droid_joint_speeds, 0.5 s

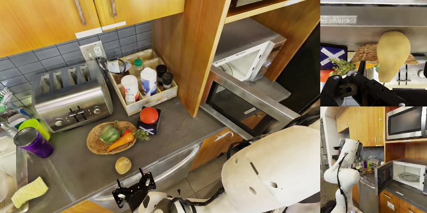R joints 26 36 30 -110 -104 115 135, 555 439 70, 88 -17 -44, 21 98 2, 86. Camera 337 463 769, 46 -38 -81, -64 -77 0

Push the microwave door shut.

[-0.31, -0.65, 0.09, -0.37, 0.69, 0.36, -0.42, 0.62]
